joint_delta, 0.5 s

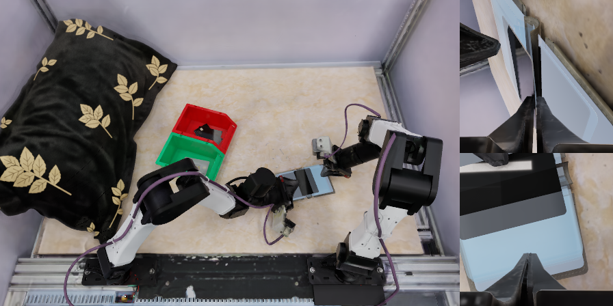R joints -14 104 60 -56 -43 -108, 283 -282 34, 2 70 -71, 100 -2 0, 0. L joints -63 130 63 41 13 98, 252 -198 21, 19 -88 -44, -8 43 -90, 2. Camera -161 -34 953, 49 4 -87, 0 -100 -4

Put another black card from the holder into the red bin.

R501506498502510499500 L504487496488513495498
